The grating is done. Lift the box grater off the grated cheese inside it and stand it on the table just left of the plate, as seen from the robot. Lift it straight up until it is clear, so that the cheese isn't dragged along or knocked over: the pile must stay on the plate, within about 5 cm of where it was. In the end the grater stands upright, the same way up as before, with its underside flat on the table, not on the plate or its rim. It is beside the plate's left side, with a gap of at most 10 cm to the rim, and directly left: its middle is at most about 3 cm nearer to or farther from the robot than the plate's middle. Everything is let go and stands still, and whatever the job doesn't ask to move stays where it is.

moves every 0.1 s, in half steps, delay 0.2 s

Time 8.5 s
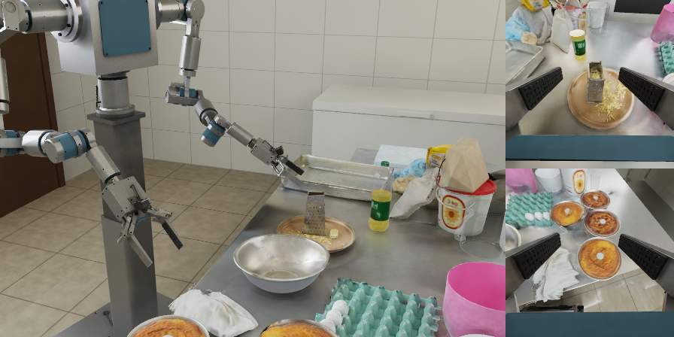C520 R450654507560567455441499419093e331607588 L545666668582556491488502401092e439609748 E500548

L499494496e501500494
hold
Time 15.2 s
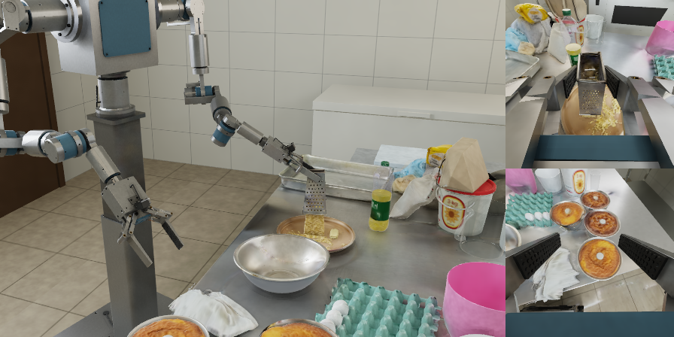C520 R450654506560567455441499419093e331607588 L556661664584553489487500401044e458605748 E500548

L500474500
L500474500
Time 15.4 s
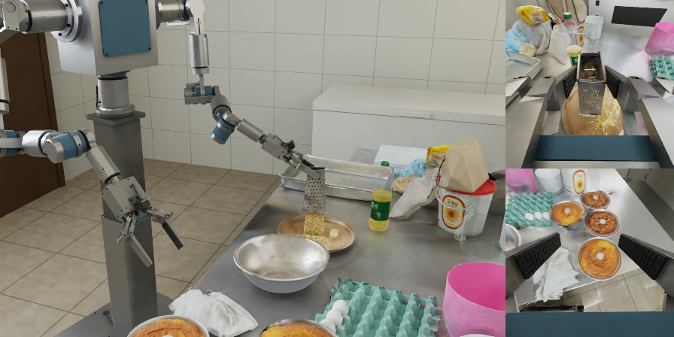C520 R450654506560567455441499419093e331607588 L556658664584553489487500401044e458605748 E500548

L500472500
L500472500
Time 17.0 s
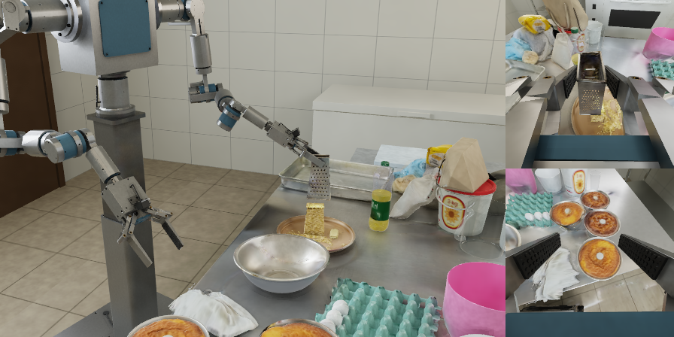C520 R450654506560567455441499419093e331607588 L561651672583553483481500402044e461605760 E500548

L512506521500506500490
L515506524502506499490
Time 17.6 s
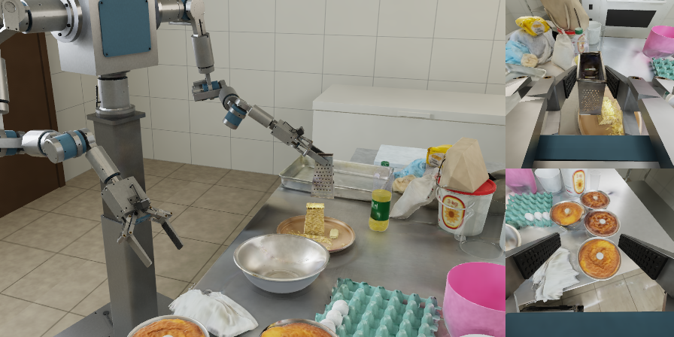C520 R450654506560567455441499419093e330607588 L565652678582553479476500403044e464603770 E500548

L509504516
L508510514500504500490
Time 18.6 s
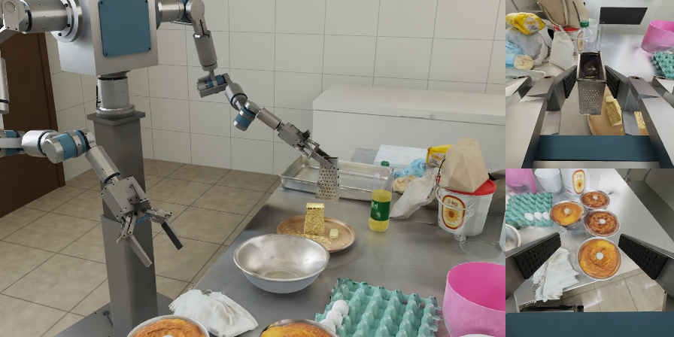C520 R449654506560567455441499419093e330607588 L571659688580553472467500406044e467599783 E500548

L508520514500506500490
L510522515
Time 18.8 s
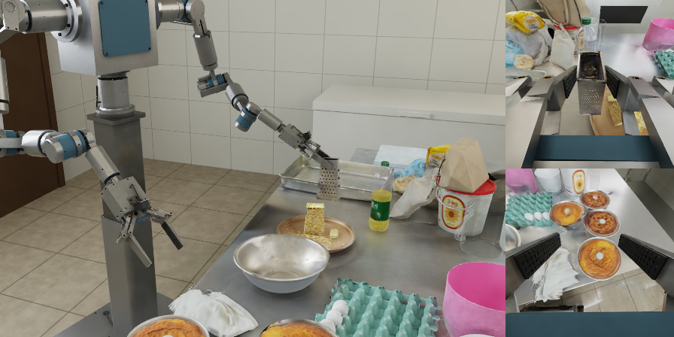C520 R449654506560567455441499419093e330607588 L572660688580553470465500406044e467599785 E500548

L509522513500506500490
L509522513500506500490
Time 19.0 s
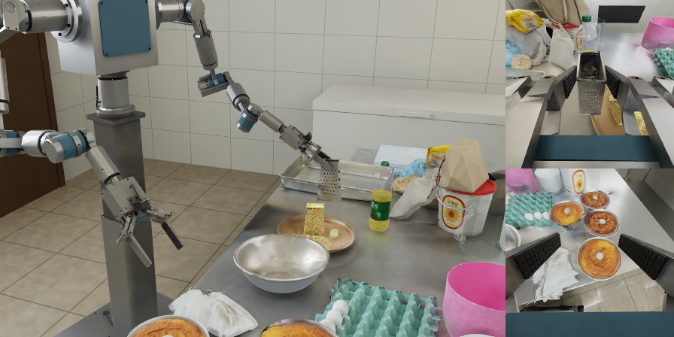C520 R449654506560567455441499419093e330607588 L573663691579553469464500407044e468598787 E500548

L510520517500504500490
L509520516500506500490
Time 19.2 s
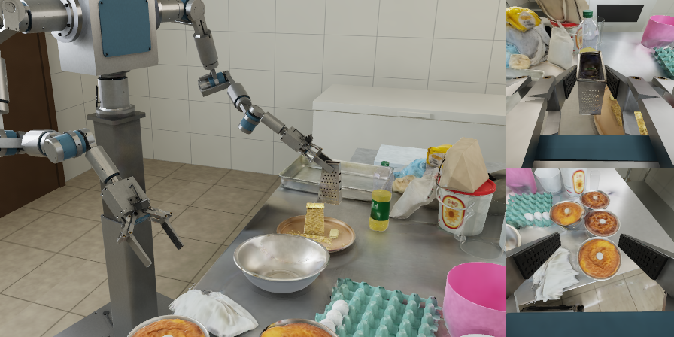C520 R449654506560567455441499419093e330607588 L574665692578553467461500408044e468597788 E500548

L507514510
L507516510500504500490
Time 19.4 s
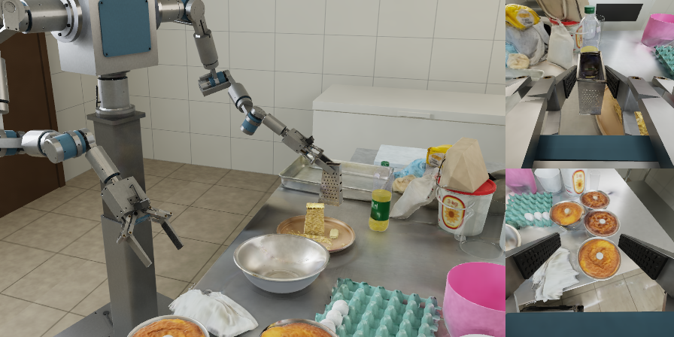C520 R449654506560567455441499419093e330607588 L575667693578553465459500409044e468597789 E500548

L507522510
L505524511500504500490
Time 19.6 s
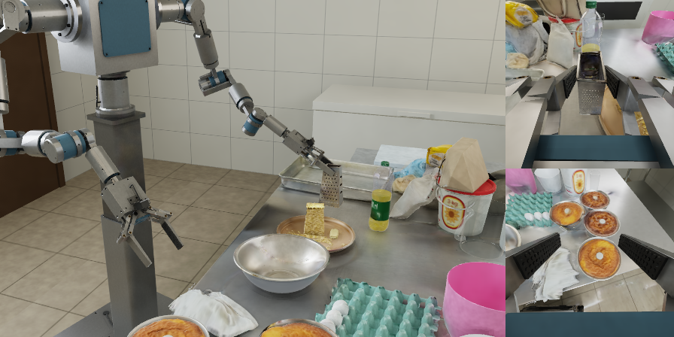C520 R449654506560567455441499419093e330607588 L576669694577553465458500409044e468596790 E500548

L506522513502506499490
L508522511502506499490
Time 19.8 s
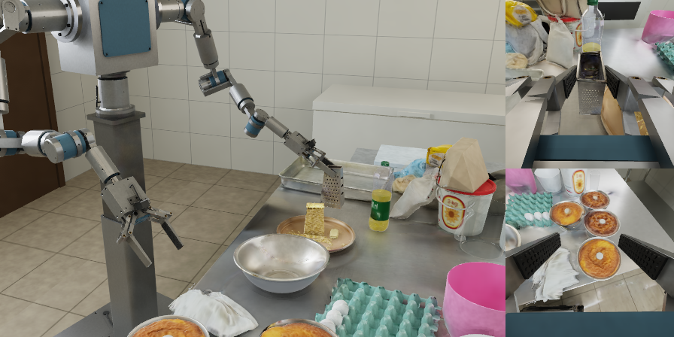C520 R449654506560567455441499419093e330607588 L577672696577553463457500410044e468596790 E500548

L507520510500504500490
L506516508500504500490
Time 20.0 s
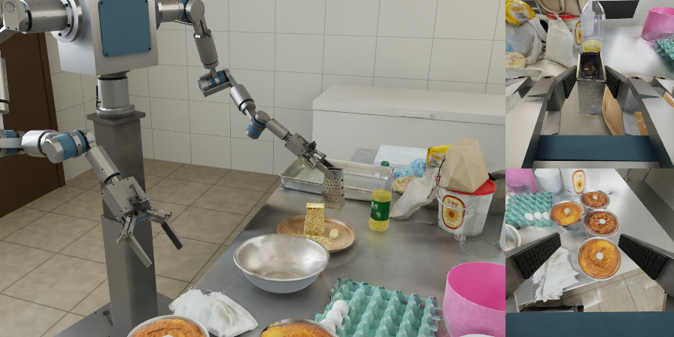C520 R449654506560567455441499419093e330607588 L578674697576553462455501411044e467596790 E500548

L506516508
L503512508500502500490
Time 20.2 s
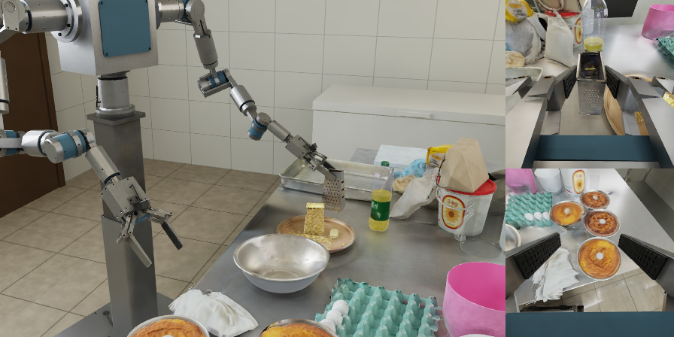C520 R449654506560567455441499419093e330607588 L578676698575553461454501411044e467597790 E500548

L501510502
L500514500
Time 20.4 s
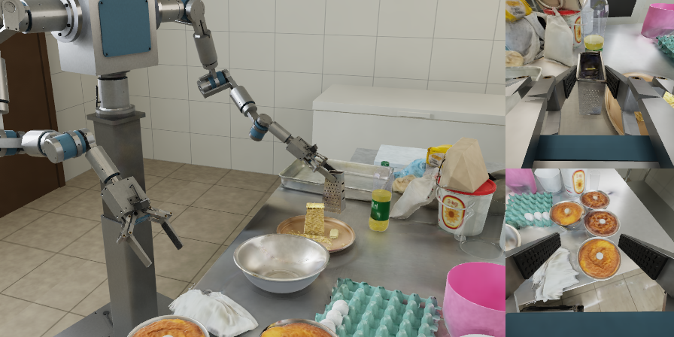C520 R449654506560567455441499419093e330607588 L579678699575553460453501412044e466597790 E500548

L500514500
L500512500
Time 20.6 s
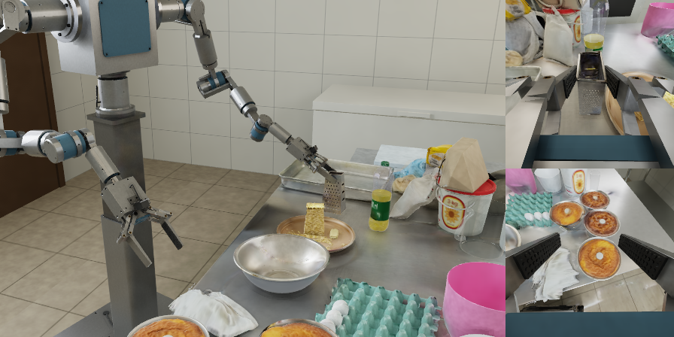C520 R449654506560567455441499419093e330607588 L579679699575553460453501412044e465598789 E500548

L500508500
L500508500
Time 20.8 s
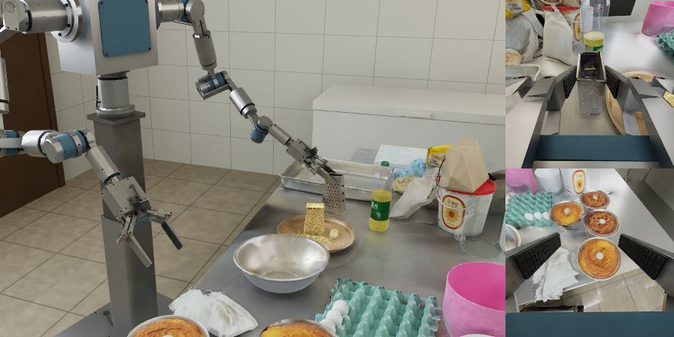C520 R449654506560567455441499419093e330607588 L579680699575553460453501412044e465598788 E500548

L502508499
L502508499
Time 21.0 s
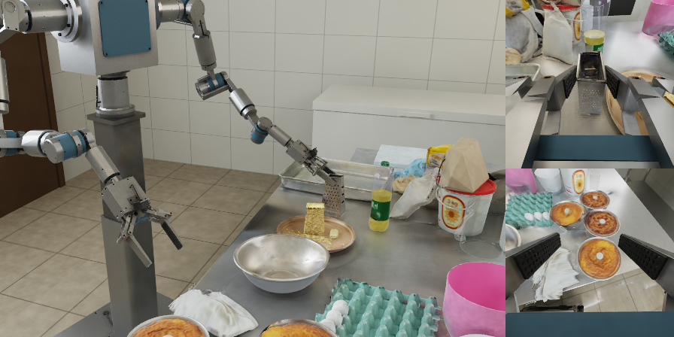C520 R449654506560567455441499419093e330607588 L579681699575553460453501412044e464599787 E500548

L500508500
L500508500
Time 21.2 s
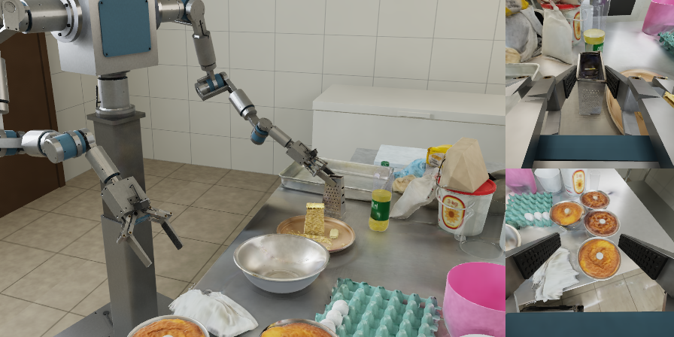C520 R449654506560567455441499419093e330607588 L579682699575553460453501412044e464599787 E500548

L500506500
L500506500
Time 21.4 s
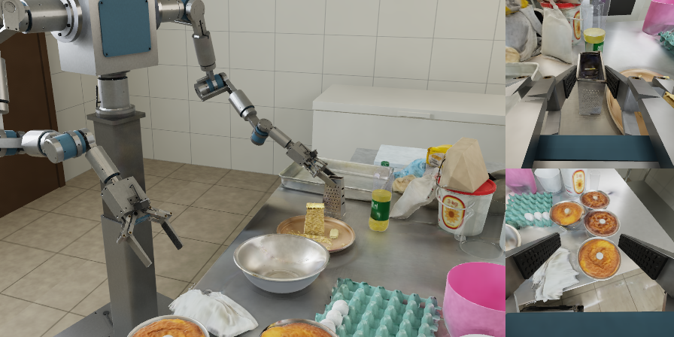C520 R449654506560567455441499419093e330607588 L579683699575553460453501412044e463600786 E500548

L500508500
L499508498
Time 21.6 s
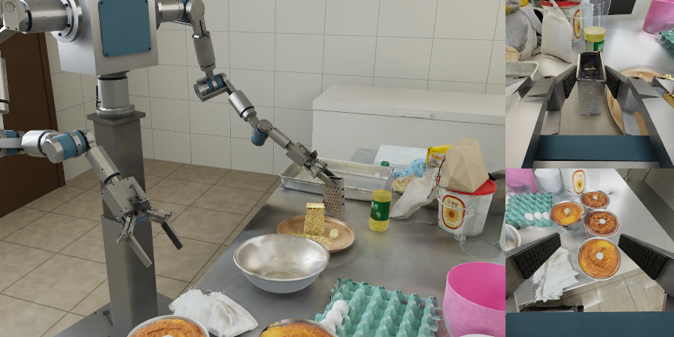C520 R449654506560567455441499419093e330607588 L579684699575553460453501412044e463600785 E500548

L499506498
L500508500
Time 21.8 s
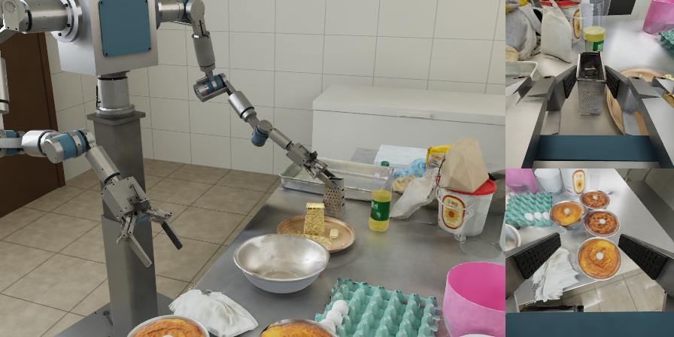C520 R449654506560567455441499419093e330607588 L579684699575553460453501412044e463600785 E500548

L500506500
hold
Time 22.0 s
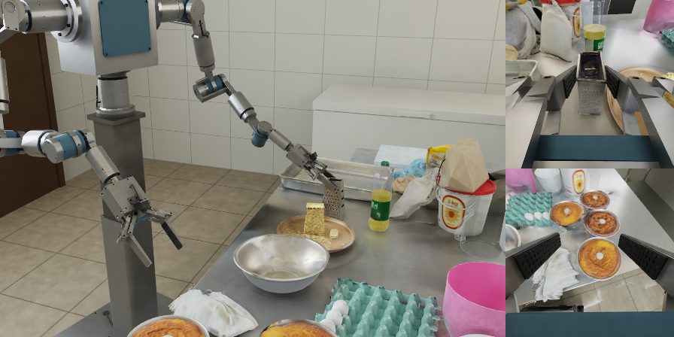C520 R449654506560567455441499419093e330607588 L579685699575553460453501412044e462601784 E500548

hold
hold
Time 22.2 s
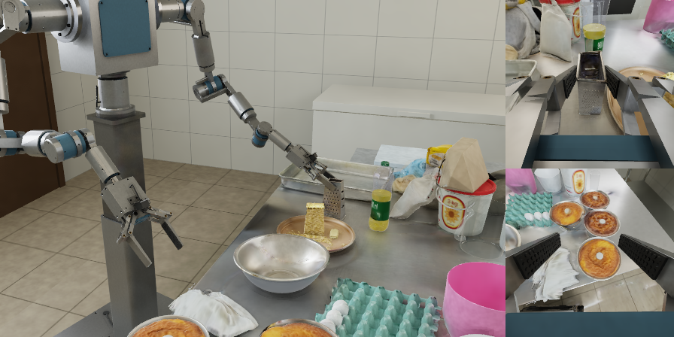C520 R449654506560567455441499419093e330607588 L579685699575553460453501412044e462601784 E500548

hold
L500500500500500500519
L500500500500500500519
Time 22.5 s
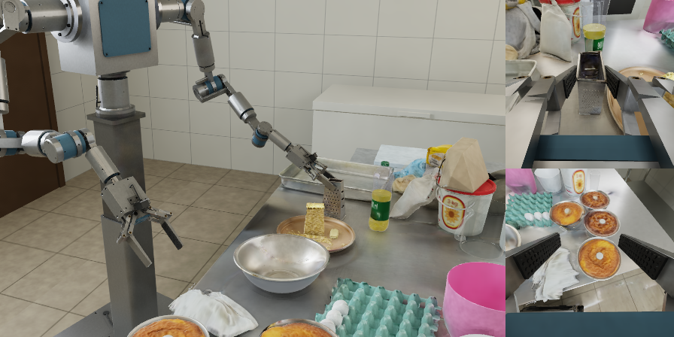C520 R449654506560567455441499419093e330607588 L579685699575553460453501412044e462601784 E500548

L500500500500500500514
hold
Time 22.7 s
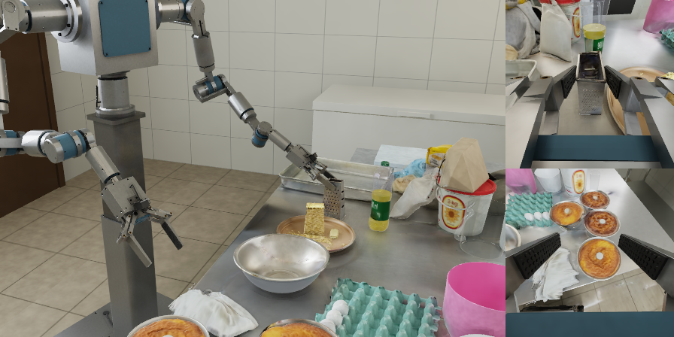C520 R449654506560567455441499419093e330607588 L579685699575553460453501412059e462601784 E500548

hold
hold
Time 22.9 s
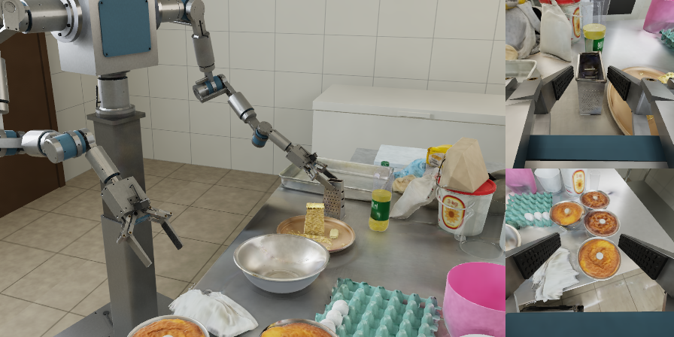C520 R449654506560567455441499419093e330607588 L579685699575553460453501412060e462601784 E500548

hold
L493490505500500500533
L489480508500500500533
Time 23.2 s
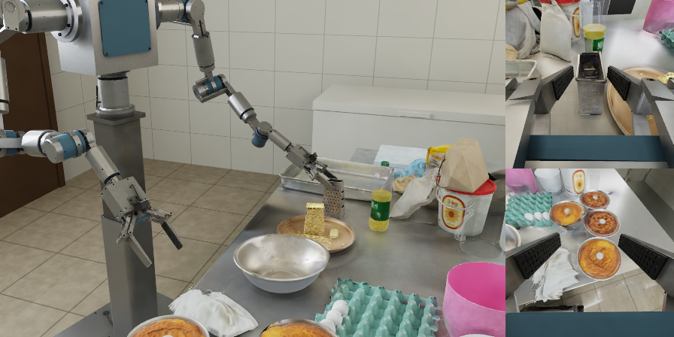C520 R449654506560567455441499419093e330607588 L579685699575553460453501412060e462601784 E500548

L485480510498500501521
L484482509500500500505
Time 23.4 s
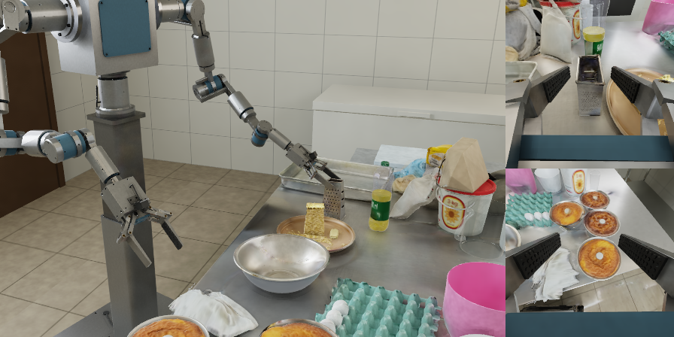C520 R449654506560567455441499419093e330607588 L578683699575552460453500412080e462600785 E500548

L484480509
L484480509
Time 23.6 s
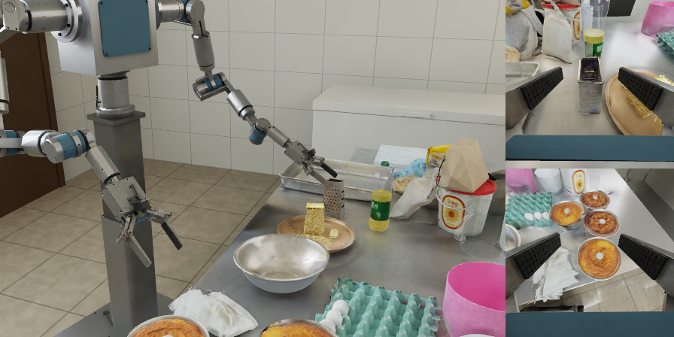C520 R449654506560567455441499419093e330607588 L577681700575552460453500412091e462599789 E500548

L489486508
L489488508
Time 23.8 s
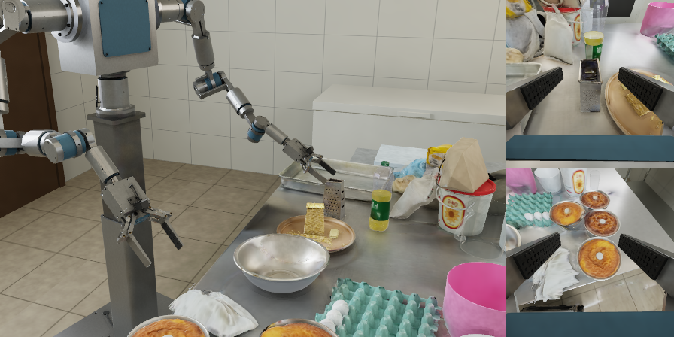C520 R449654506560567455441499419093e330607588 L575678701575552460453500412091e462598792 E500548

L486482508
L484480509
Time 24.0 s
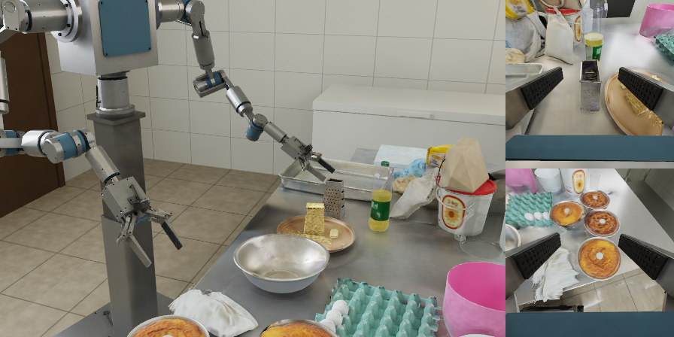C520 R449654506560567455441499419093e330607588 L574676702575552460453500412091e462597794 E500548

L484480509
L483480510
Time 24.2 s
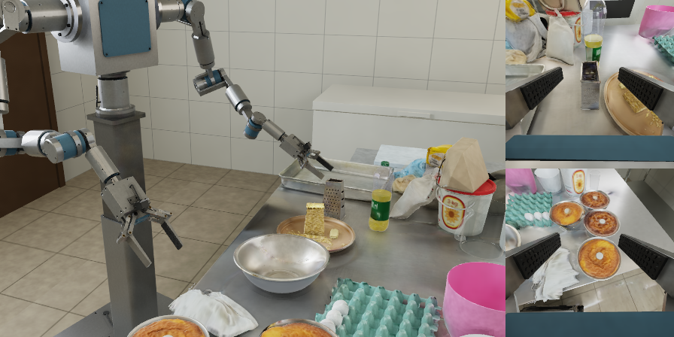C520 R449654506560567455441499419093e330607588 L572674703575552460453500412091e462596797 E500548

L484480509
L489486505
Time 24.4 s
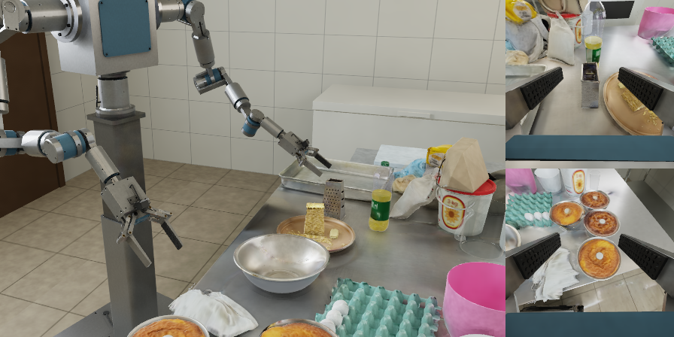C520 R449654506560567455441499419093e330607588 L570672704575552460453500412091e462594799 E500548

L495496503
hold
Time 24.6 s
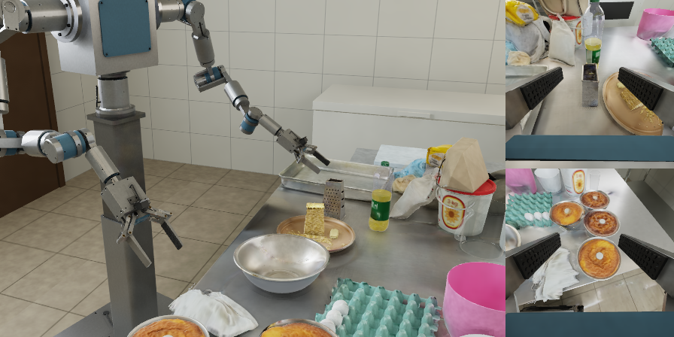C520 R449654506560567455441499419093e330607588 L569670704575552460453500412091e462594801 E500548

hold
hold
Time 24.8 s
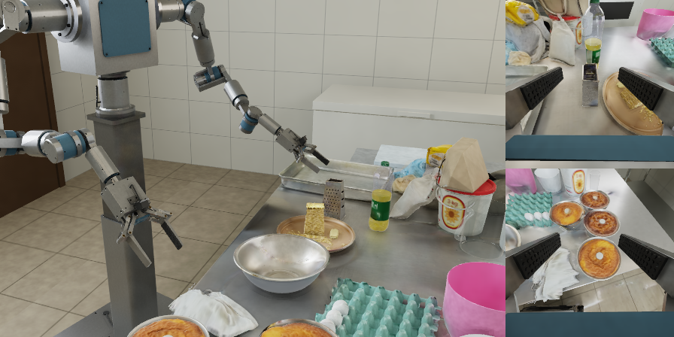C520 R449654506560567455441499419093e330607588 L569670704575552460453500412091e462593801 E500548

hold
hold
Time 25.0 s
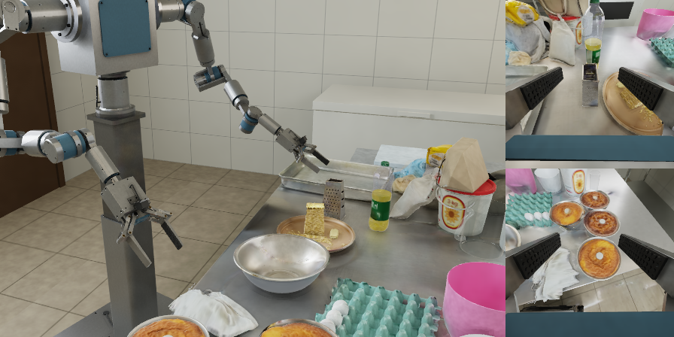C520 R449654506560567455441499419093e330607588 L569670704575552460453500412091e462593801 E500548

hold
hold
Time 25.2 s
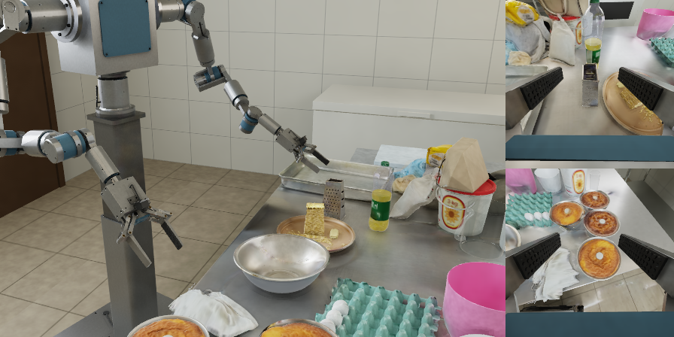C520 R449654506560567455441499419093e330607588 L569670704575552460453500412091e462593801 E500548

hold
hold
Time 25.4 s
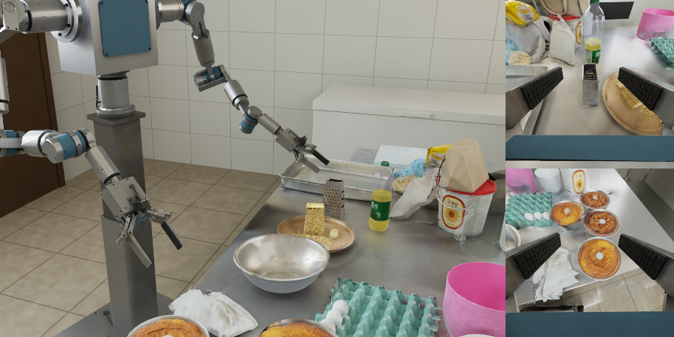C520 R449654506560567455441499419093e330607588 L569670704575552460453500412091e462593801 E500548

hold
hold
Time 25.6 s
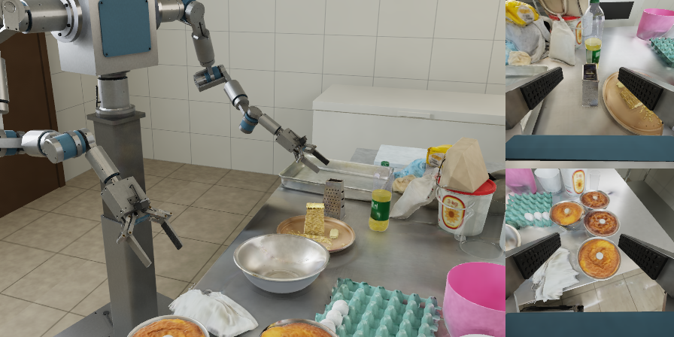C520 R449654506560567455441499419093e330607588 L569670704575552460453500412091e462593801 E500548

hold
hold
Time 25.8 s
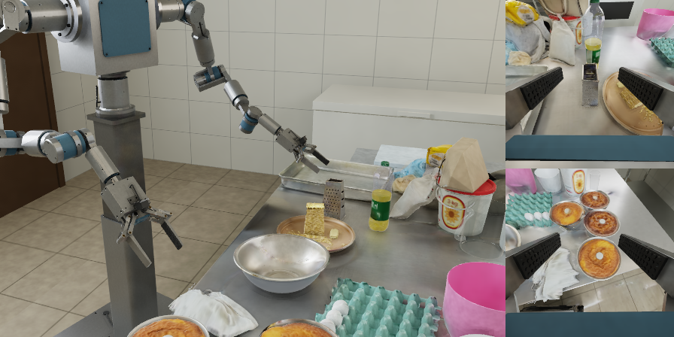C520 R449654506560567455441499419093e330607588 L569670704575552460453500412091e462593801 E500548

done
